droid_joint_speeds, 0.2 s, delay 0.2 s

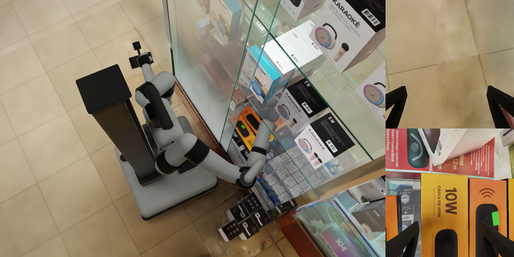R joints -53 41 -44 -107 3 32 -65, 564 -30 114, 17 49 -85, 96 11 25, 67. L joints 10 -1 85 -99 7 59 -2, 124 629 -199, 6 57 -82, 99 -10 0, 89. Torso joints 200. Base. Camera -45 -480 1554, 14 31 -94, 91 -42 0

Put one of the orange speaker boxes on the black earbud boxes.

[0.00, 0.00, -0.04, 0.00, -0.06, 0.00, 0.00, 0.24, 0.00, 0.00, 0.00, 0.00, 0.00, 0.00, 0.00, 0.01, 0.000, 0.000, 0.000, 0.00]
